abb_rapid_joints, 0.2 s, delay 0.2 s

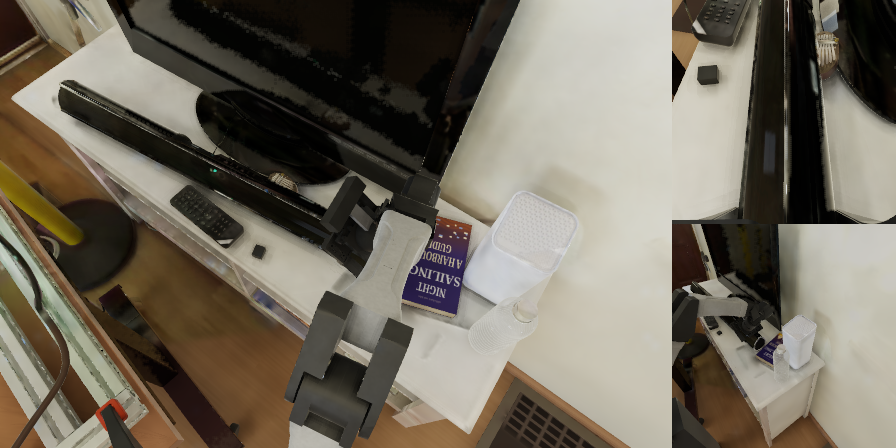R joints 12 133 105 -53 -43 -84, 448 179 29, -3 69 -72, 99 12 9, 74. Camera 145 20 777, 38 25 -89, 58 -81 2
MoveAbsJ [11.7,132.6,105.0,-53.3,-43.0,-83.8], vmax, fine, tool0;
g_MoveTo 74.0;

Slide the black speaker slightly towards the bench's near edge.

MoveAbsJ [12.9,124.4,92.5,-52.1,-42.5,-81.7], vmax, fine, tool0;
